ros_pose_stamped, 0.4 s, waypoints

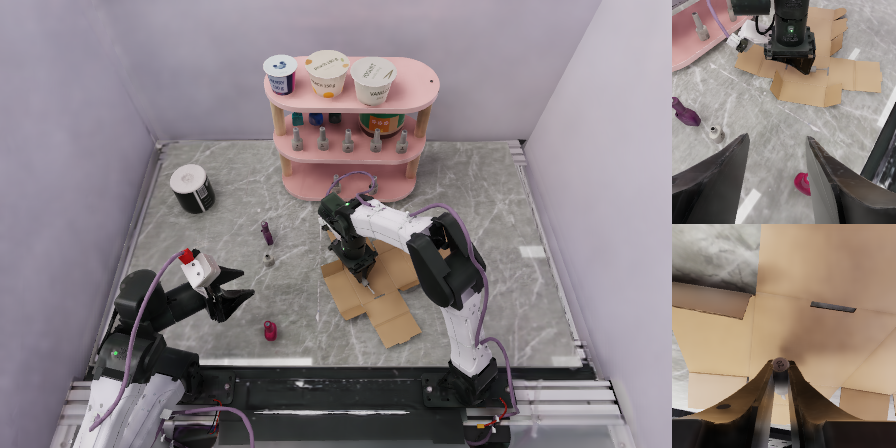R 269 -75 27, 2 1 -100, 59 -81 1, 13. L 156 166 226, 58 -80 -17, -81 -59 1, 47. Camera -187 -25 966, 54 1 -84, 1 -100 0
right_pose: {position: {x: 0.2686, y: -0.0745, z: 0.0266}, orientation: {x: 0.951, y: 0.310, z: 0.010, w: 0.001}}
right_gripper: {position: 0.0129}
left_pose: {position: {x: 0.1557, y: 0.1659, z: 0.2261}, orientation: {x: 0.682, y: -0.345, z: 0.574, w: 0.294}}
left_gripper: {position: 0.0469}

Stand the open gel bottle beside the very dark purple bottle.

right_pose: {position: {x: 0.2776, y: -0.0690, z: 0.0267}, orientation: {x: 0.950, y: 0.311, z: 0.010, w: -0.004}}
right_gripper: {position: 0.0000}
left_pose: {position: {x: 0.1551, y: 0.1655, z: 0.2262}, orientation: {x: 0.681, y: -0.346, z: 0.574, w: 0.296}}
left_gripper: {position: 0.0466}
